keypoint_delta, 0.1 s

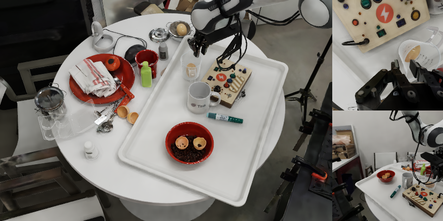R 124 1045 997, -9 99 -6, -83 -10 -54, 26. Camera 1148, 0 82 57, 100 1 0

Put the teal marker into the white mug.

R521472459502501510501501496
